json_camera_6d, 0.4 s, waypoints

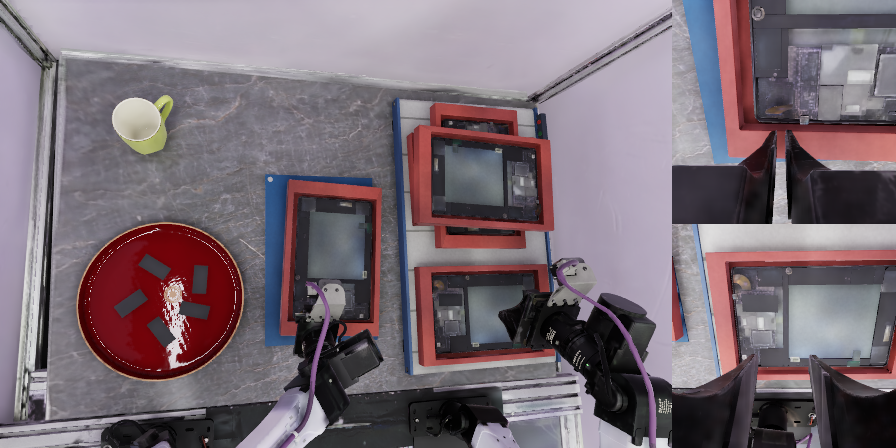R 328 162 759, -22 -38 90, 97 1 24, 39. L -59 199 837, -21 -42 88, 96 6 26, 4. Camera 900, 23 -13 -96
{"right": {"position": [0.328, 0.162, 0.759], "rotation": [0.100, -0.927, -0.362, 0.970, 0.010, 0.241], "gripper": 0.039}, "left": {"position": [-0.059, 0.199, 0.837], "rotation": [0.163, -0.903, -0.397, 0.964, 0.060, 0.259], "gripper": 0.004}}

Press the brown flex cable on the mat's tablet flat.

{"right": {"position": [0.327, 0.162, 0.759], "rotation": [0.097, -0.926, -0.365, 0.970, 0.006, 0.243], "gripper": 0.040}, "left": {"position": [-0.056, 0.177, 0.854], "rotation": [0.163, -0.907, -0.388, 0.969, 0.072, 0.238], "gripper": 0.003}}
